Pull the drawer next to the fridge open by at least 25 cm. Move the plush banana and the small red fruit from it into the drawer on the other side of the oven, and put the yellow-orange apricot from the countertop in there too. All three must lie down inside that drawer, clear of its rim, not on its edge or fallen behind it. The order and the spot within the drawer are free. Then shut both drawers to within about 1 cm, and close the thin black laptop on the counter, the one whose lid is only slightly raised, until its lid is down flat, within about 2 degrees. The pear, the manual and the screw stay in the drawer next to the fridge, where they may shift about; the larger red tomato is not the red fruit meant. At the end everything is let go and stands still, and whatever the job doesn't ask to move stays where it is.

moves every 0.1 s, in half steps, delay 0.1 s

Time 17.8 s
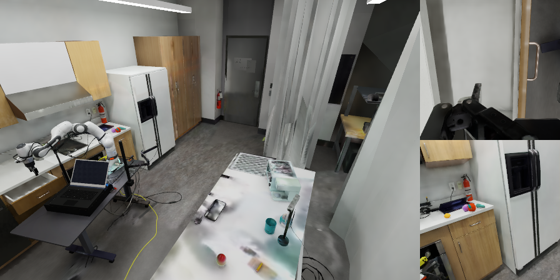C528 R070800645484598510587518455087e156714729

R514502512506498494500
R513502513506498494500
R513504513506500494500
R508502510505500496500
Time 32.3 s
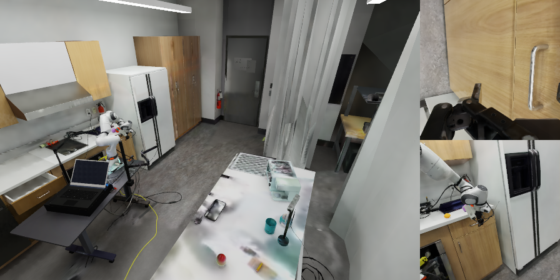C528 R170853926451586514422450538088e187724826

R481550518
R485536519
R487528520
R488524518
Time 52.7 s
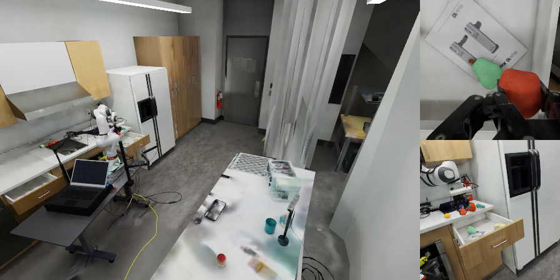C528 R171817896500600502456502410039e192695793

R469474413
R465474412
R455472405
R463474418
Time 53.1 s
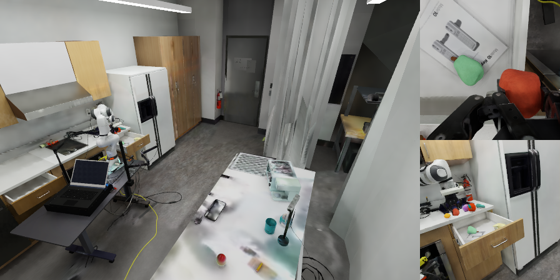C528 R164814886500600501456501410039e196692785

R461472417
R464472414
R459470406
R469474420
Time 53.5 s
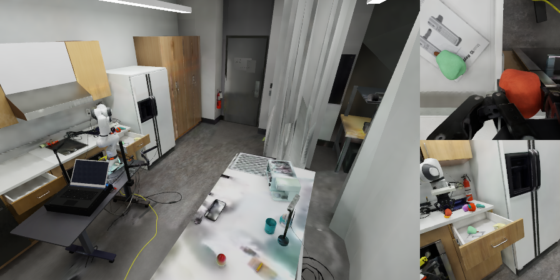C528 R157811876500600501456501410039e200690780

R467474419
R467474416
R462472408
R471476421
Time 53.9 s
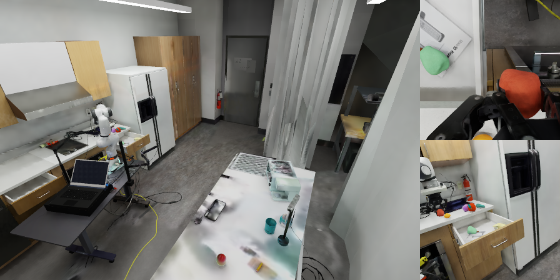C528 R149808867499600501456500410039e204689775

R472476419
R470474418
R466474410
R476478424
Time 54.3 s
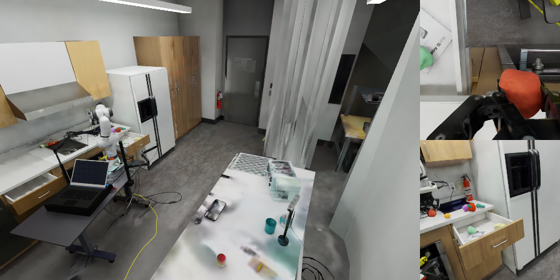C528 R142805857499600501456500410039e208688770

R475476421
R476476420
R469474413
R477478425
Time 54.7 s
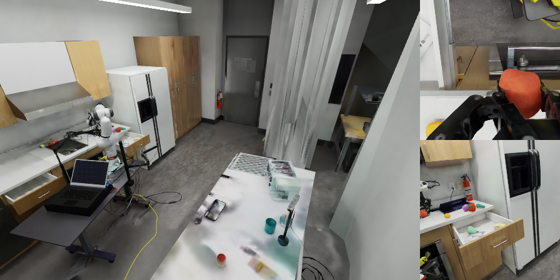C528 R136802847498600500456500410039e211688767

R477478422
R476478420
R472476412
R479480424
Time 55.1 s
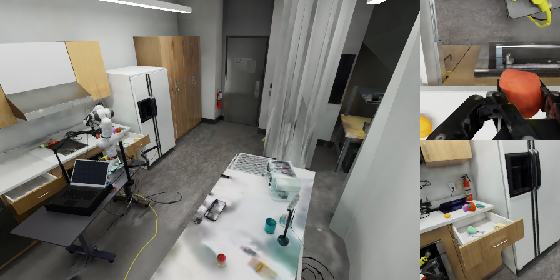C528 R129800837499600501456500410039e213688764

R478478421
R476478417
R471476409
R480480422
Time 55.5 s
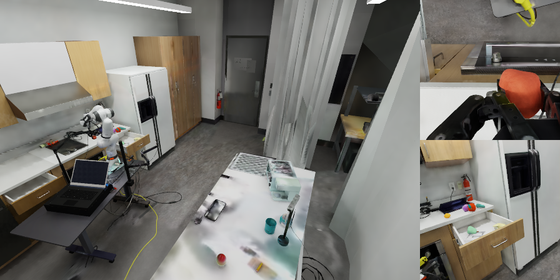C528 R123797827499600502456501410039e215688761

R479480419
R479480416
R475480407
R482482421
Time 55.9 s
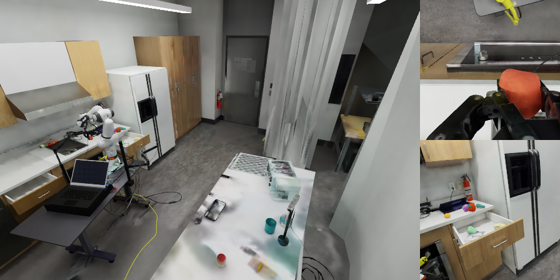C528 R118794817499600501456501410039e216688759

R484482420
R483480417
R478480406
R484482422
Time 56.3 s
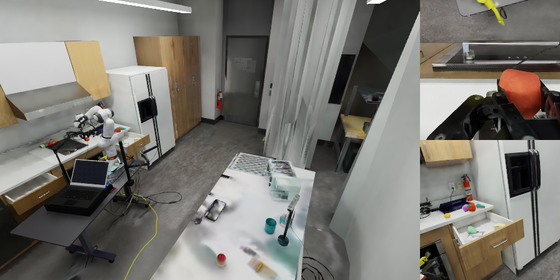C528 R113793806498600501456501410039e217688758

R484480420
R483480417
R480478407
R486480424
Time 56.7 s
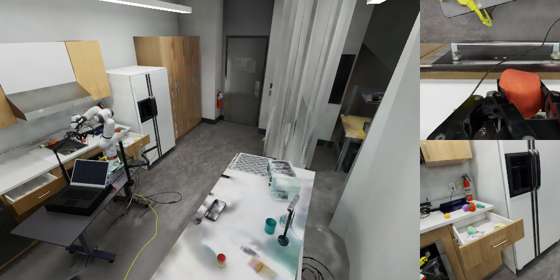C528 R108791794498600501456500410039e218688757

R485480421496500495490
R487480417496500495490
R482478407496500495490
R489482423497500493490
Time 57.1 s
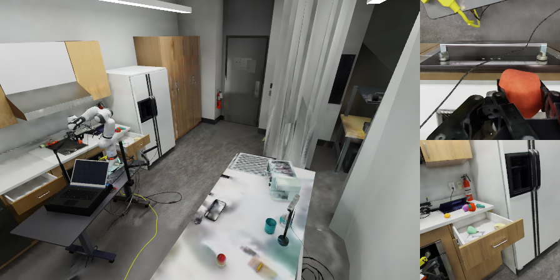C528 R104790783498600501457500410039e218688756

R488482420497502493490
R487484417497502493490
R485486406497502493490
R489488423497500493490
